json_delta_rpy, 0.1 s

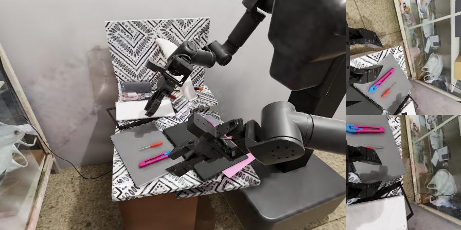R 578 -147 181, 58 -2 -81, -15 -98 -8, 45. L 577 193 202, 61 -37 -70, -43 -90 9, 50. Camera 715 617 708, -26 -77 -58, -95 32 0

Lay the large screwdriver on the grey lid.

{"right": {"position": {"x": -11.1, "y": -50.3, "z": -4.9}, "rotation": {"roll": -1.8, "pitch": 0.2, "yaw": -8.0}}}
